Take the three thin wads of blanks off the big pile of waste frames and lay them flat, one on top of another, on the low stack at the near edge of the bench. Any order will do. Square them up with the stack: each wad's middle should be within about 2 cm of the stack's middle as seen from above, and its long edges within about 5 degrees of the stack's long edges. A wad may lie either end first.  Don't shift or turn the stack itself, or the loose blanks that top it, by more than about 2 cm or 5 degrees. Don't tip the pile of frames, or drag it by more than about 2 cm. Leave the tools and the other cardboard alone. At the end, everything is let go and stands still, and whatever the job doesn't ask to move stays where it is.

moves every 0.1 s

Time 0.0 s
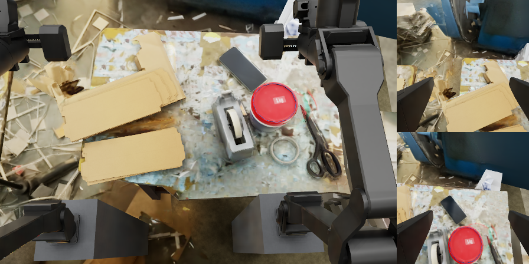C570 R544644361498570572600499504087 L414636360495561579600503505087

R494504501499498499500 L498504499499501502500
R488507502498495497500 L496508498497502504500
R475516505496490494500 L492517496494505507500
R465521507496486492500 L489524495492508510500
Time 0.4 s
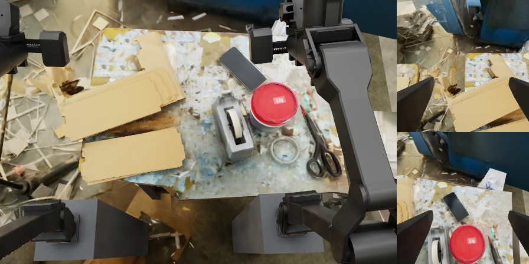C570 R537648362495572569599494513087 L412641359493565575599510500086

R451531509494480489500 L485535494489511513500
R443537511493476487500 L482541493487514516500
R441541512493474486500 L481545492485515515500
R443540511494474486500 L482546492485516514500
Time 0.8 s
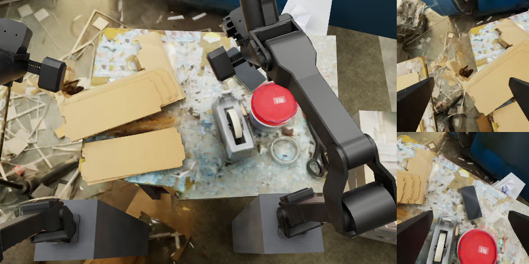C570 R515663365487580558586481547087 L405658355493577563594527477086

R446540511494473487480 L483546493485517512480
R448541510494473487480 L484546493486518511480
R451542510495472488494 L484546494486519510492
R453543509495472488508 L485547494486519509509
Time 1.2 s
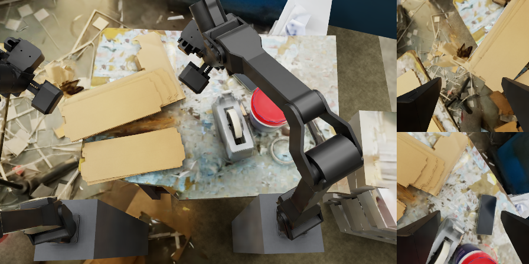C570 R496681368482588544558473577067 L398677351496588548580532449067

R455543509496471489500 L486547494487519507500
R457542508496471489500 L487548494487520506500
R459543508496471489500 L488548495487521504500
R461543508496470490500 L488549496487521502500
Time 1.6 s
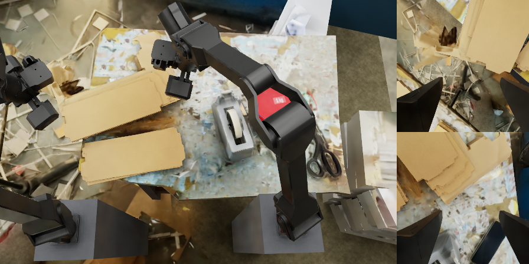C570 R480698371480593530518474595065 L393697348501595531560524424066

R465545507496470490500 L489549497488521500500
R466545506497470491500 L490549497489521500500
R472540505497473492500 L492543498492518499500
R477534505497476494500 L493537499493516498500
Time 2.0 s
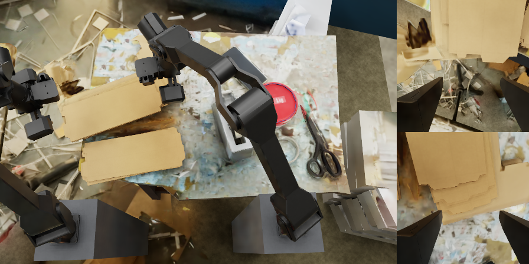C570 R468716373481597516477480595065 L389715345509598516537511408066

R484526504498482496500 L494529499495512498500
R488522503499486497500 L496523499496510498500
R492513502499492498500 L498515500497506498500
R495507501500495499500 L499508501498503499500
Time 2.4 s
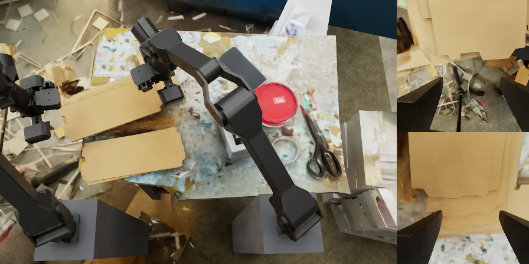C570 R464724374483598510460483590065 L387723345514599509526505404066

R498502501 L500503501
hold
hold
hold
R501502499 L501502498
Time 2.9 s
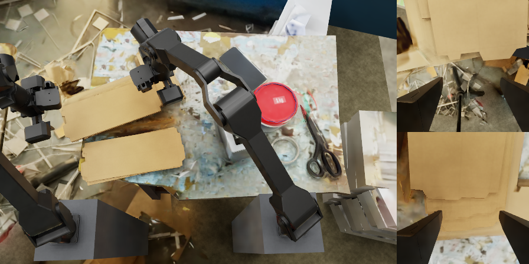C570 R464724374482598510459483590065 L387724345514599508526504403066

R501504497 L503504497
R502509496 L504509495
R502511495 L505513494500501499500
R501512495 L505514494
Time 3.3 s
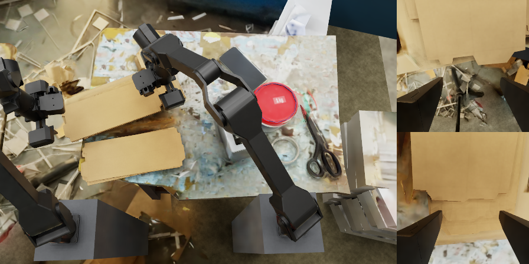C570 R465728372482598510459483590065 L389728342514599508525504403066

R501512497 L504514496
R500509499 L502511499
R500507500 L501507500
R500503500 L504503502
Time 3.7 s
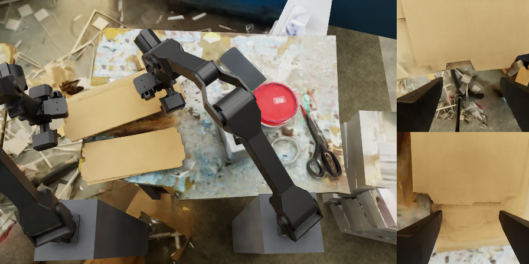C570 R465731372482598510459483590065 L390732342515599508524504403066

R500501500 L508501503
R495501498 L511500504
R491501497 L511500504
R492499497 L508500504
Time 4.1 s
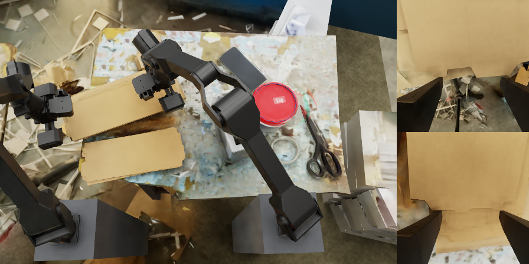C570 R465731372484598511460483590066 L393732343513599508525504403066

R493497497 L506499503
R494494497 L505496502
R495491498 L504492500
R494487498 L504489501
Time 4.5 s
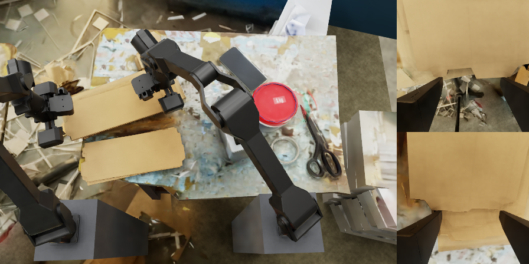C570 R465730371485598510459484590066 L393730343512599508526505403066

R494484499 L504487501
R494486499 L504490501
R495491499 L504494500
R495494499 L504498500
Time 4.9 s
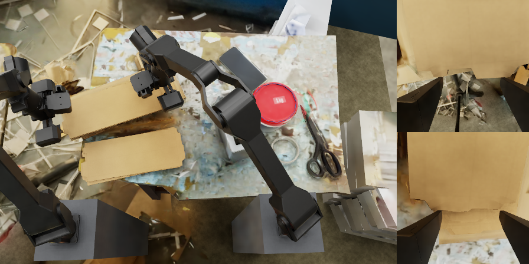C570 R465726371485598511459484590066 L393727343512599508526505403066

R494496499 L504499501
R495497499 L504499501
R494496499 L504499501
R495497499 L504500501
R495497499 L504500501
R495497499 L504499501
R495497499 L504499501
R494497499 L503500501
R497497494 L505500497
R499497488500500501500 L508500493500502498500
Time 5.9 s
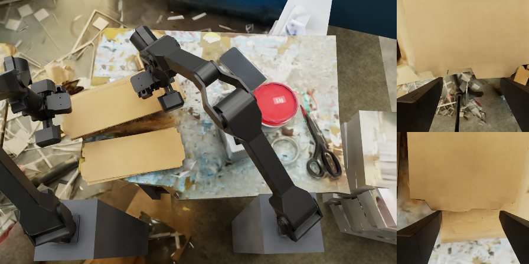C570 R465726370485598511460484590066 L393727342512599508525505403066

R505498476500502501500 L512500483500503498500
R510498467500503502500 L515500477500504499500
R514499457500504502500 L518501469500505499500
R516498452500504502500 L520501465500506499500
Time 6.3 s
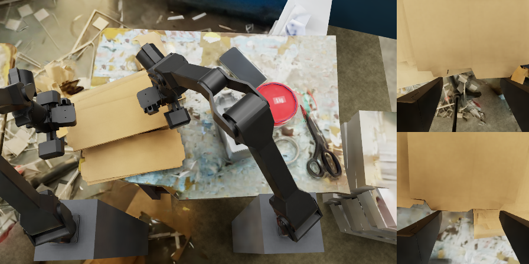C570 R471726356486598511464484592066 L398727332513599507521504402066

R518498450500505502500 L520501463500506499500
R518498451500505502500 L521501464500506499500
R516501456500504502500 L519503468501505498500
R514504461500504502500 L517506471501505498500
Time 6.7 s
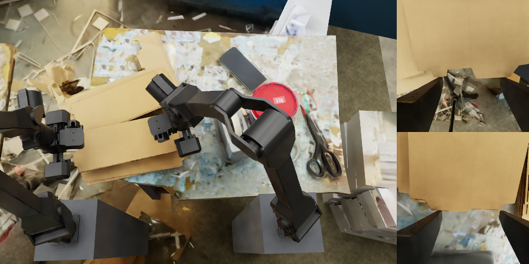C570 R479726339486598512470484594066 L404727320514599506514504401066

R508511474500503502500 L512513481501503499500
R504517483 L509518489
R499518494 L505521495
R497519499 L503521499
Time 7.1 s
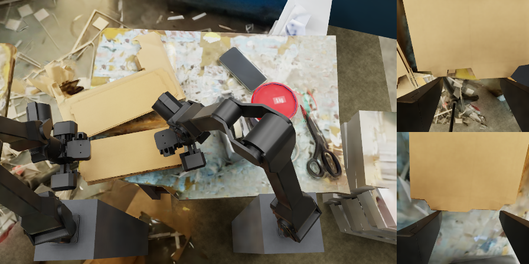C570 R482733331486598513472484595066 L407734314514599507511505401066

R496513502 L502515501
R496508502 L502509501
R496502502 L502504500
R496499501 L502502500
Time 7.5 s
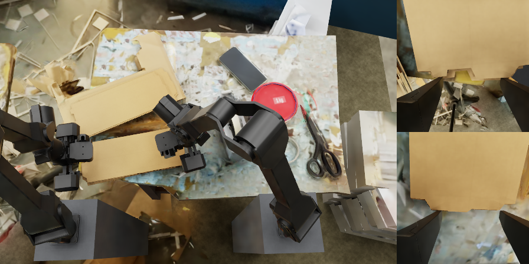C570 R482736331486598513472484595066 L407738314514599507511505401066

R496498501
R497498501 L502500500
R497498501 L502500499
R496498501 L502500500
R496498502 L502500500
R497498501 L502500499
R496498501 L502499500
R497498501 L502499500
R496497502
R497498501
R496500501 L502502500
R496501501 L502503500
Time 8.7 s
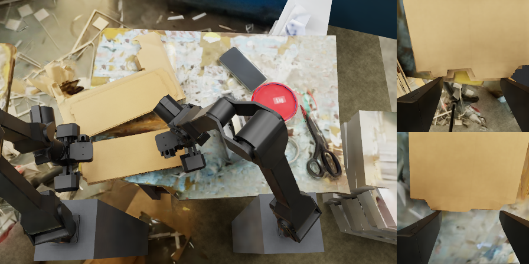C570 R482736331486598513472484595066 L407738314514599507511505401066

R496500502 L502502500
R496499501 L502501500
R496498501 L502501500
R497498501 L502500500
R496498501 L502500500
R496498502 L502500500
R496498502 L502500500
R496498501 L502500500
R500498502 L498500499
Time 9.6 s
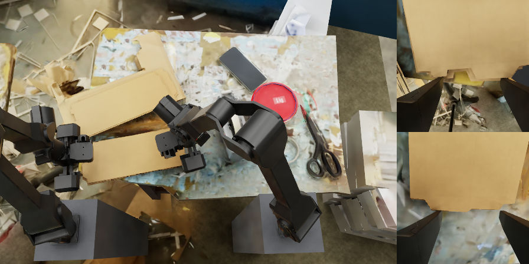C570 R482737331486598513472484595066 L407738314514599507512505401066

R504499503 L494499498
R506498503 L492499498
R507498503 L492499498499501500500
R505492502 L494492500
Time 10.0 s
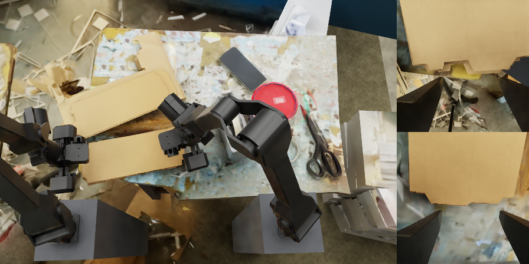C570 R484736332484598513473483595066 L405738313516599506511504401066

R502485503 L496485501
R499479509501499500500 L496479505501499500500
R497475515 L496475508500498500500
R492477531501496500500 L494477519500496500500
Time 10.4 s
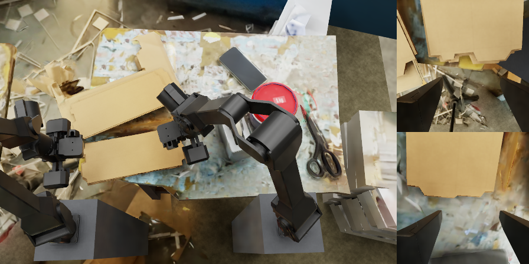C570 R483728336484598513471483594066 L403730316516599506512504401066

R488481544500494500500 L492480527500494500500
R485488555500492500500 L490487535501492500500
R483493559500492499500 L489493539501492500500
R483498560501492499500 L488498539500492500500
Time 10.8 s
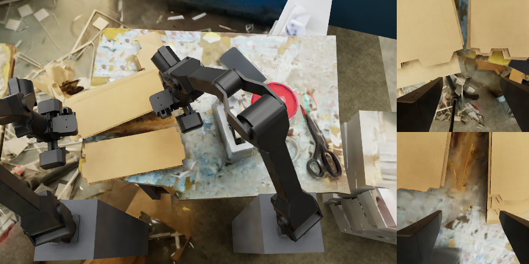C570 R477724358483598511462483591066 L399726330515599508522504403066

R484500558501493500500 L489500537500493500500
R487502548500494500500 L491502531500494500500
R489501540500495500500 L493502525500495500500
R492501528500496500500 L494501518500496500500
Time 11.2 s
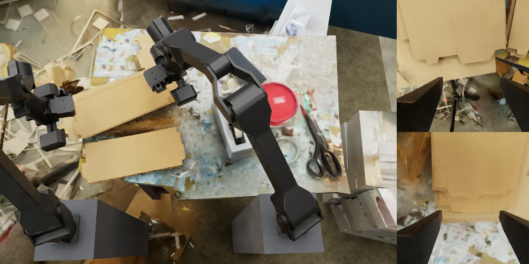C570 R472726376482598509455483588066 L396727341514599508529504404066

R494501519 L496501513500497500500
R497500509 L498501506
R499500504 L499500502
hold
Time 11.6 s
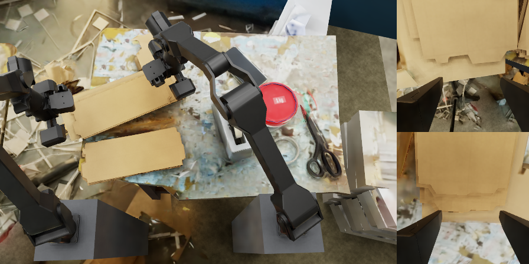C570 R471726380482598509453484587066 L396727343514599508531504405066

hold
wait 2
R498502499 L501503501
R497506498 L502506501
R496511498 L502511502
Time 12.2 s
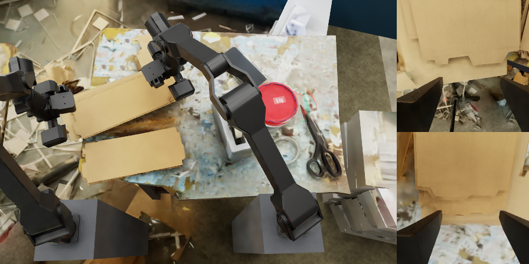C570 R470728379482598509453484587066 L396729344514599508531504405066

R497516498 L502514502
R498513499 L502512501
R499510500 L501509500
R499505500 L504504502
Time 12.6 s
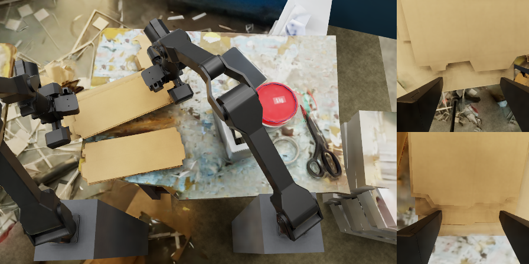C570 R469732379482598509453484587066 L397733344514599508531504405066

L508501504
R496501499 L510500505
R491501497 L511500505501499499500
R492500496 L508500504
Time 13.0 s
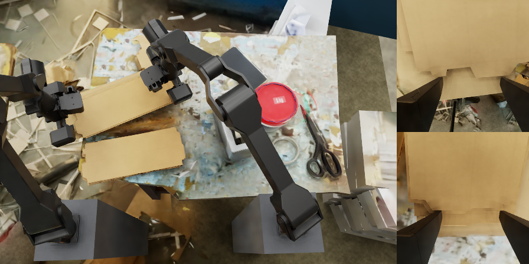C570 R469732379483598510454484587066 L399733345513599509533504406066

R494497496 L506500502
R494494496 L505496502
R495491497 L505493501
R495488497 L504489501
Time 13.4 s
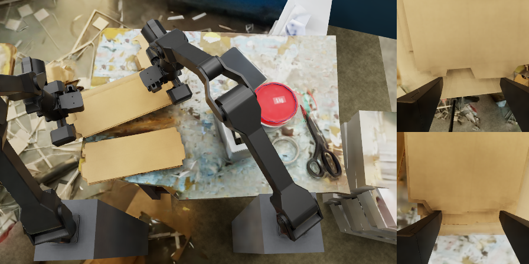C570 R469731378485598509454485587066 L399732345512599509533504406066

R494485498 L504487501
R494487498 L504490501
R494491498 L504494501
R494495498 L504497501
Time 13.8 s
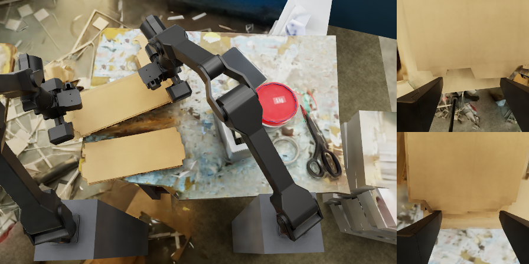C570 R469727378485598509454485587066 L399728345512599509533504406066

R495497498 L504499501
R494498498 L504499501
R495498499 L504500501
R495498499 L504499502
R495498498 L504499501
R495498498 L504500501
R494498498 L504499502
R494498498 L504500501
R496498492501500502500 L505500497500502499500
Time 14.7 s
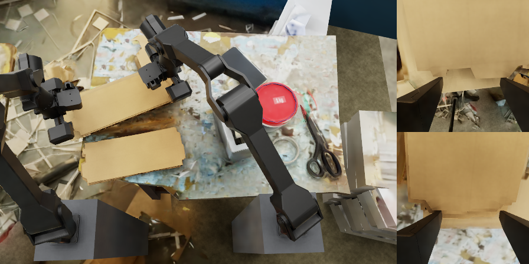C570 R469727378485598509454485587066 L399728345512599509533504406066

R498498485 L506499492
R503499471500502501500 L508500482500505499500
R506498461500504501500 L510500476501506499500
R510500449500506502500 L511501468501507499500
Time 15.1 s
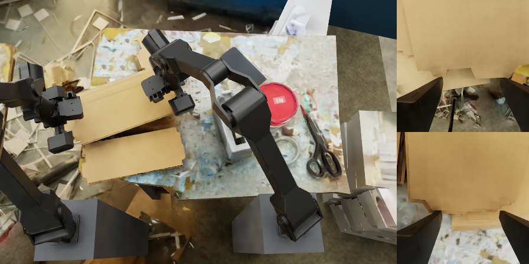C570 R473727366485598511458484589066 L401728337512599508528504404066

R512500443500507502500 L512501463500508499500
R512500440499507502500 L513501461500509499500
R512499441499507502500 L514501461500509499500
R511502448500507502500 L513503466501507499500
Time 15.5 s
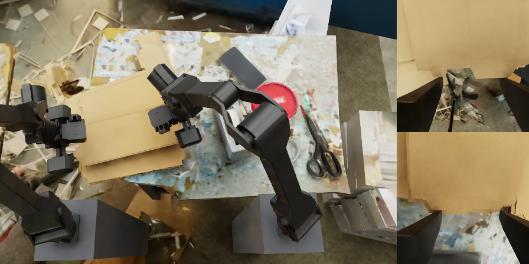C570 R479727343486598512467484593066 L405728322513599506517504402066

R509504454500506502500 L511505470500506499500
R504509469500504502500 L508510479500505499500
R501513481500502502500 L507515487500504499500
R499515492 L505517494
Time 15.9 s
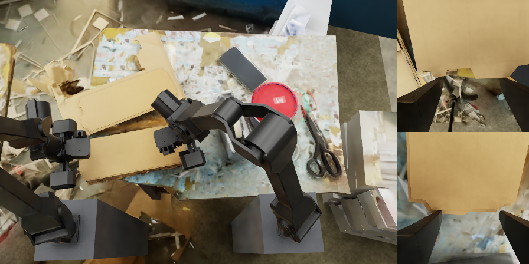C570 R482731331486598513472484595066 L407733315513599506512505401066

R497516498 L503517499
R495511501 L502512501
R495506501 L503508500
R496501501 L503503499
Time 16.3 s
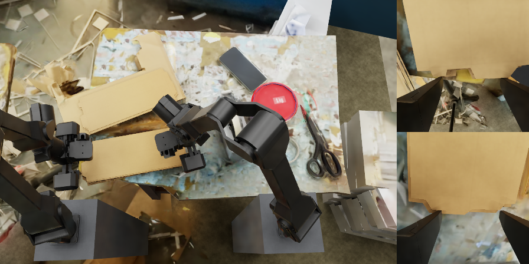C570 R482736331486598513472484595066 L407737315513599506511505401066

R497499501 L503501499
R496499501 L503500499
R496498500 L503500499
R496498501 L503500499
R496498501 L503500499
R496498501 L503500499
R496498501 L503500499
R500498502 L499500498
R504499503 L495500497
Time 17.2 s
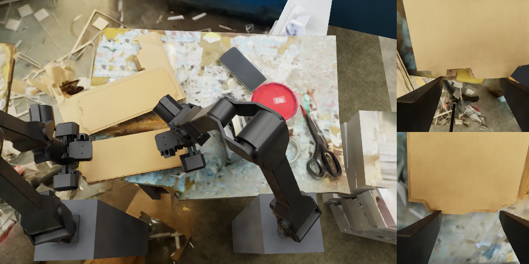C570 R482736331485598513473483595066 L407737314514599506511505401066

R506499502 L493500497
R507498502 L493500499
R506493503 L495494499
R504488503 L497488500
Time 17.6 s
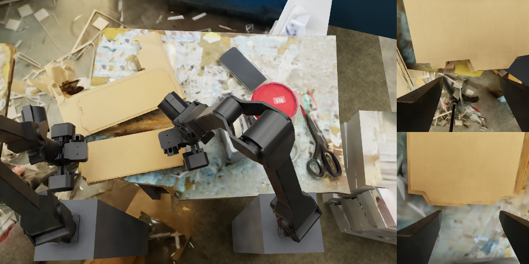C570 R484734332484598513473483595066 L405735313515599506511504401066

R501483509501499500500 L498483506500499500500
R498480516 L498480511500498500500
R496482533501497500500 L497481524501496500500
R494485547500495499500 L495484532501495500500
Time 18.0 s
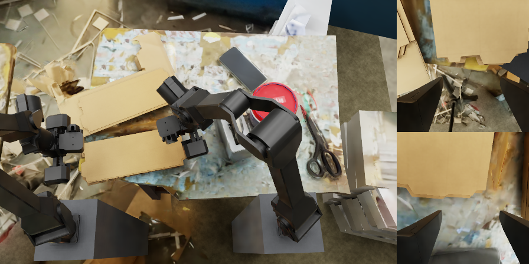C570 R483728338483598513471482594066 L404729317516599506513504401066

R492490559500493499500 L495490542501494500500
R491495564501493499500 L494495545500494499500
R491498564501493500500 L494499545500494499500
R492500562500494500500 L494500544500494499500
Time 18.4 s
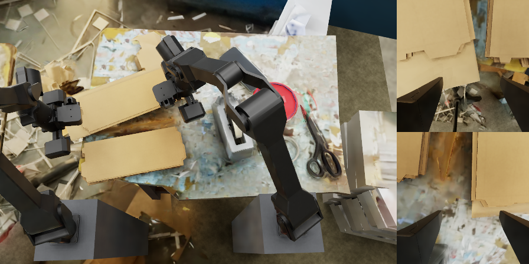C570 R479726366482598512461482590066 L401727337515599508522504403066

R492501552500495500500 L496501537500494500500
R493502544501496499500 L496502531500495500500
R496502530500497499500 L497503520
R497501521 L498501515500498500500
